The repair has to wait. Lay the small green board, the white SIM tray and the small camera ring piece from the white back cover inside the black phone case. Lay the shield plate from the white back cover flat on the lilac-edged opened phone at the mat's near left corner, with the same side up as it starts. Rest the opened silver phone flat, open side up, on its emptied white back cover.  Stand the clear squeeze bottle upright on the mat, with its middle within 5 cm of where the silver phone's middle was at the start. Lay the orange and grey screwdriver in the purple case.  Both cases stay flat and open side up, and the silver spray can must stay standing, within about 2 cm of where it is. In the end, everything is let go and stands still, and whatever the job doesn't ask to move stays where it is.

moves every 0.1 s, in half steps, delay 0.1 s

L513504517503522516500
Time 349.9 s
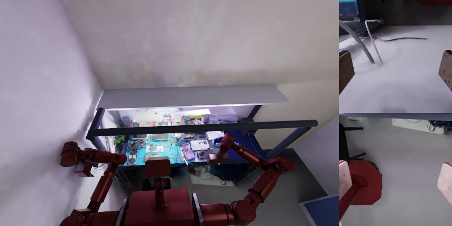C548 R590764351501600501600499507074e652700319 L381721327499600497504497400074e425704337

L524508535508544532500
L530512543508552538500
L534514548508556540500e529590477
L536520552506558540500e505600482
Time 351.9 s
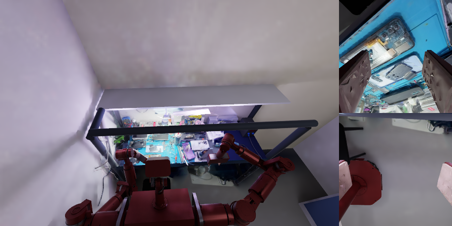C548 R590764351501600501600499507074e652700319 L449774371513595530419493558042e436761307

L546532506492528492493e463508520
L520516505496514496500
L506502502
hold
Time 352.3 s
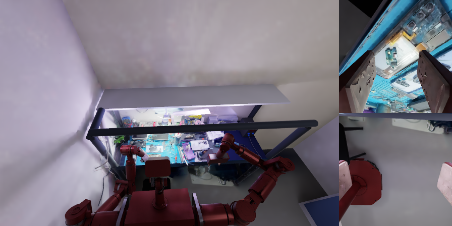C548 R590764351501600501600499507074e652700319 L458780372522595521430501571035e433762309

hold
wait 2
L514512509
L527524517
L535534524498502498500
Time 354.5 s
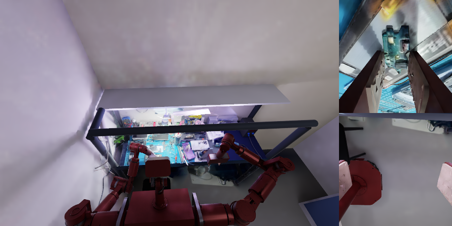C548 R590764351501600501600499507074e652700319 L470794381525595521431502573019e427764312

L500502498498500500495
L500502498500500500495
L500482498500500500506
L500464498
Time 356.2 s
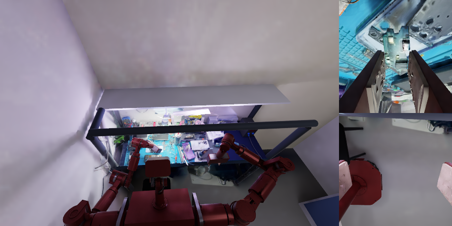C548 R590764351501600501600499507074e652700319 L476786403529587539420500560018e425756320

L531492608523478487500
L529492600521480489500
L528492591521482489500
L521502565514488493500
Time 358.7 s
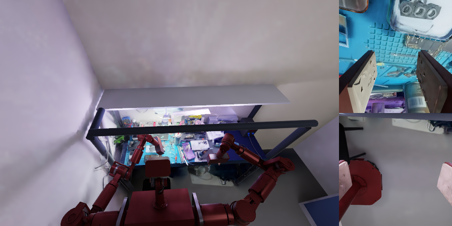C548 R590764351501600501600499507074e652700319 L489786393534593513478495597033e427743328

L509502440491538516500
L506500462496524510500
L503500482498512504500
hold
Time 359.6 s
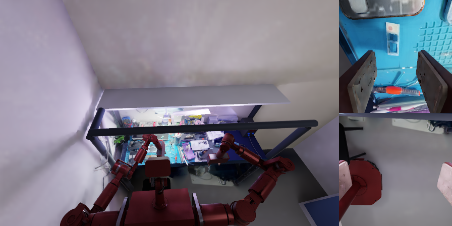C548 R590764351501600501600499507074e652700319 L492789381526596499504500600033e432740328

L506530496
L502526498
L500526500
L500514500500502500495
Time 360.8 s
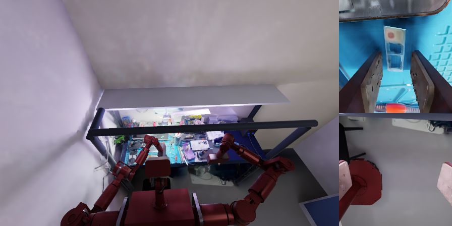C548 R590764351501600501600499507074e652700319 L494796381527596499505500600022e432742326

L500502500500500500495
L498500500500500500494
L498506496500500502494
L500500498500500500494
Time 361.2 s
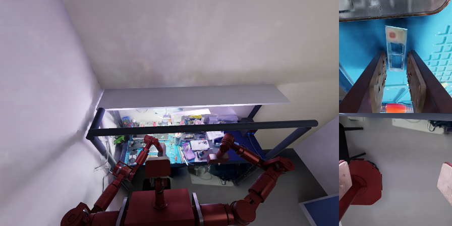C548 R590764351501600501600499507074e652700319 L494796381527596499506500600015e432742326

L498500500500500500495
L500500500500500500495
L502500500500500500495
L500500500500500500495
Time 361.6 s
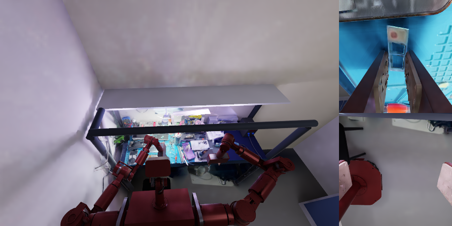C548 R590764351501600501600499507074e652700319 L494796380526596499506500600013e432742326

L500482500500500500507
L500464500
L500460500
L500462502e491480516
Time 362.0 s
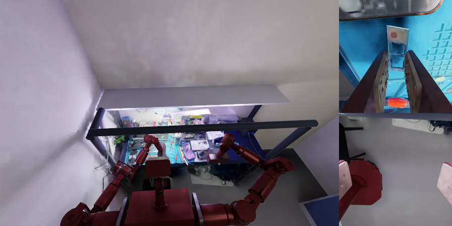C548 R590764351501600501600499507074e652700319 L493792380526597499506500600013e432741327

L500480502e491488512
L500494502
hold
hold
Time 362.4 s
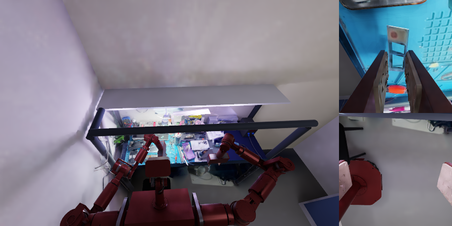C548 R590764351501600501600499507074e652700319 L494788380526597499506499600013e431739328

L493498520502486496500
L486496541504472490500
L477494571509456484500
L469494593511442481500
L467494599513440479500
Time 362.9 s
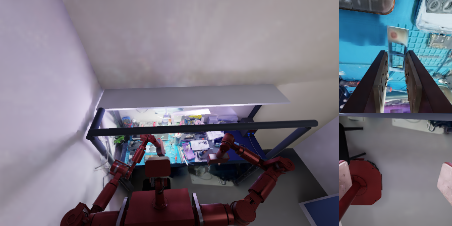C548 R590764351501600501600499507074e652700319 L491787389532594509485496599013e428741329

L467492599513438479500
L465492600513438479500
L465492600513438479500
L465494596513438481500
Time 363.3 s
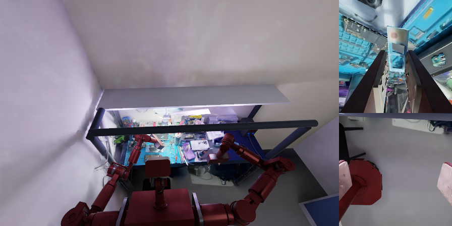C548 R590764351501600501600499507074e652700319 L483785414537585538434494575013e422746329

L467494595513442481500
L481504571509460486500
L492512548506476494500
L501520530504490496500
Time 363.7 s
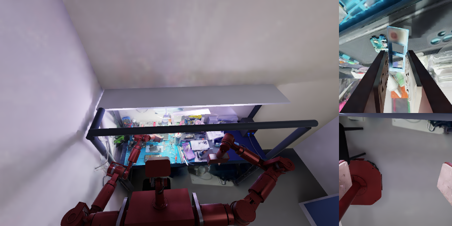C548 R590764351501600501600499507074e652700319 L477786432528577557411500545013e422744329

L505528518
L504518508500500500515
L502502502500500500515
L500498500
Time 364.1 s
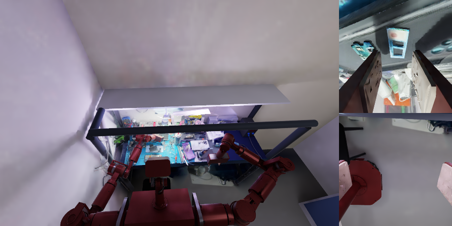C548 R590764351501600501600499507074e652700319 L477790435527577558409500542026e424742330

hold
hold
hold
L496480492
L493460482
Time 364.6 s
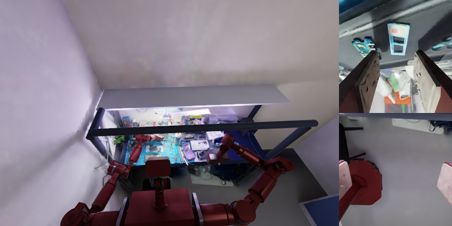C548 R590764351501600501600499507074e652700319 L478789435528576559410500543028e424742330

L496470454488484501500
L502484426476470505500
L512494408472462507500
L515506399468456506500
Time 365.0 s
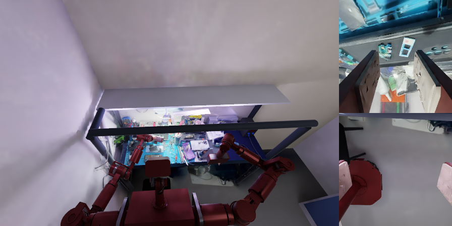C548 R590764351501600501600499507074e652700319 L477784423517584552404503526028e427743328

L515508405468460506500
L512506414470462507500
L509502438480472505500
L508500460488484503500
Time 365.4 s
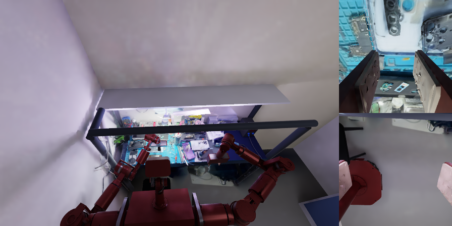C548 R590764351501600501600499507074e652700319 L480785403500594534400502495028e436738326

L503500482494494502500
hold
hold
hold
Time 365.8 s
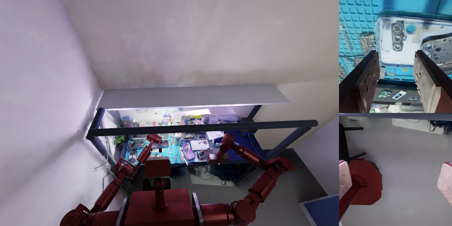C548 R590764351501600501600499507074e652700319 L481785399497595530400500490028e436736327

hold
L494520506500498502500
L485542511500498504500
L490542508
L496538502
L506522500
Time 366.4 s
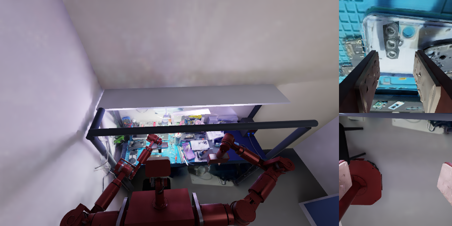C548 R590764351501600501600499507074e652700319 L479792401496595530401499490028e436736327

L514506501
L510506502
L500512502
L498508500500498502495
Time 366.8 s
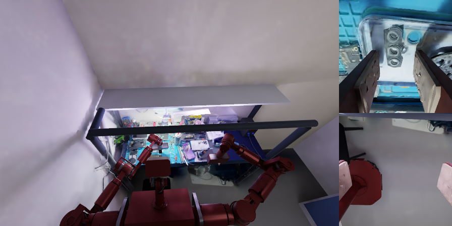C548 R590764351501600501600499507074e652700319 L480795402495595530401498490028e436736328

L500502500500498500495
L500500500500500500494
L500502498500500500494
L500500500500500500494
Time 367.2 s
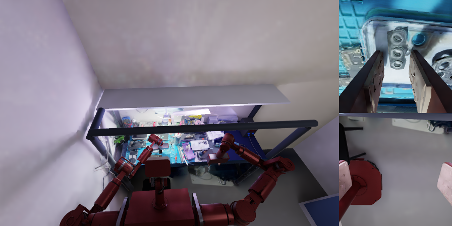C548 R590764351501600501600499507074e652700319 L481795402495595531401498489019e435735328

L500500498500500500494
L500500500500500500494
L500502500500500500495
L500500500500500500495
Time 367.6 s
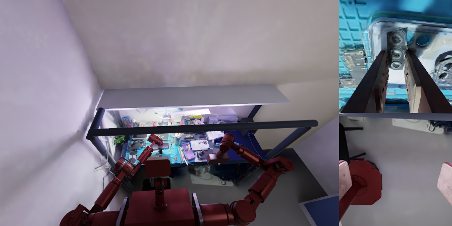C548 R590764351501600501600499507074e652700319 L481795401495595530401499490012e435735328

L500500500500500500495
L500500500500500500495
L500500500500500500495
L500480500500500500507
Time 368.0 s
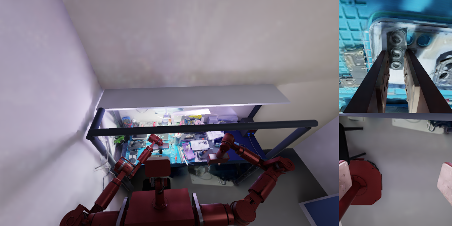C548 R590764351501600501600499507074e652700319 L481795401495595531401499490011e435735328

L500462500
L500460502
L500462502
L500480500
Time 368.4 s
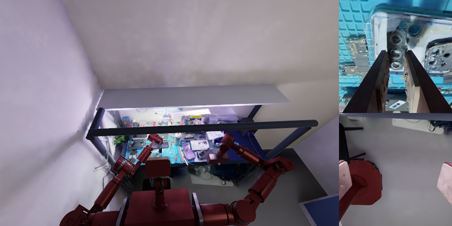C548 R590764351501600501600499507074e652700319 L480790401494595530401497489011e435733329

L500494500
L502498500
L502500502
hold
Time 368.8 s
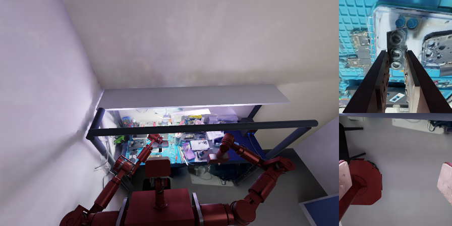C548 R590764351501600501600499507074e652700319 L480788401494595530401497489011e435732330

hold
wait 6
L493498518504510498500
L486496535510518498500
L475494557516526497500
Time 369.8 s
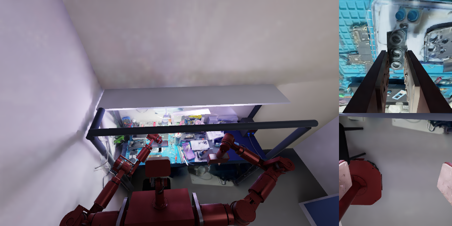C548 R590764351501600501600499507074e652700319 L480787404497594533400499494011e433733331

L468492577520538495500
L462494586524542493500
L462492590526542493500
L468496577522536493500
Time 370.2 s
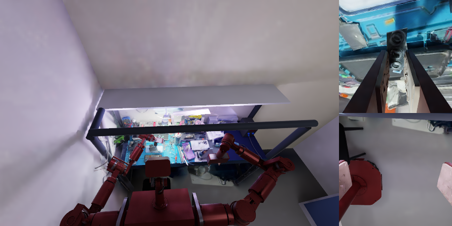C548 R590764351501600501600499507074e652700319 L473785421512587547403500525011e421739333

L475500563518532493500
L486512543508516496500
L495522528
L503524518
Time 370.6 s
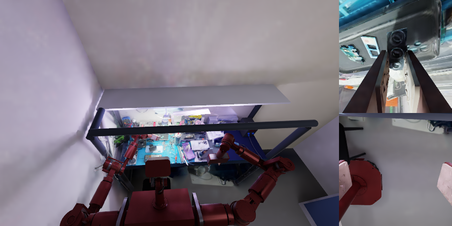C548 R590764351501600501600499507074e652700319 L468787434524582552409500541011e415740335

L505526512
L506514506502502500515
L502502500502502500515
hold
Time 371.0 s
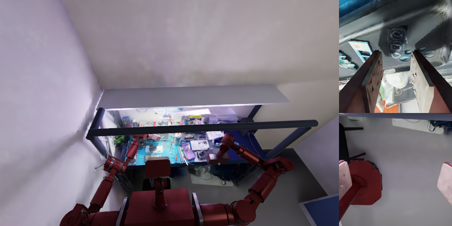C548 R590764351501600501600499507074e652700319 L469790436525581553409500542024e417738335

hold
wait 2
L496476490
L491454480
L486464455490478500511
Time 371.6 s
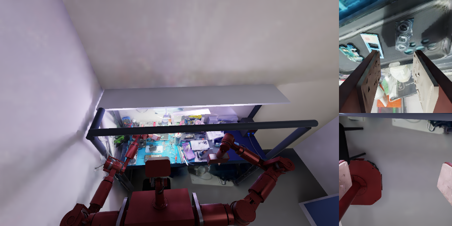C548 R590764351501600501600499507074e652700319 L469787434525581553410500543026e416740335

L485482431480458497511
L488494417476448497517
L486504409472440497515
L488506407472442497518
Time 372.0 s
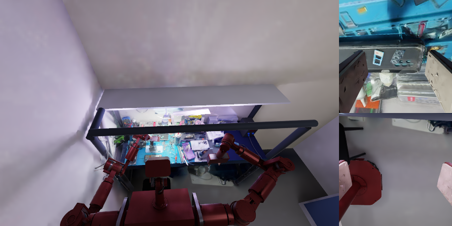C548 R590764351501600501600499507074e652700319 L465783419510589545401507508051e416742333

L488504409472442497515
L491504431480456499509
L494502452486470499507
L497500476492484498500
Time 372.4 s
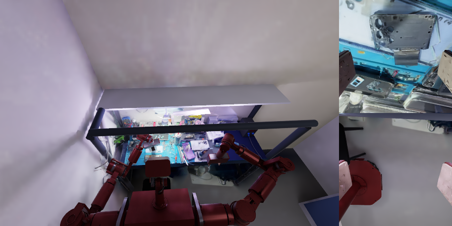C548 R590764351501600501600499507074e652700319 L463784402497595530405507468073e421743331

L500500496
hold
hold
L498520506502498494500
L493538514507494488500
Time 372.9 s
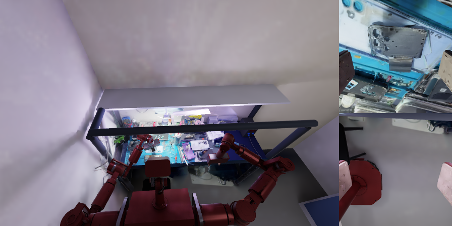C548 R590764351501600501600499507074e652700319 L463785400497596528407508464073e422743331

L494538510504494492500
L498530504
L500526502
L500526500
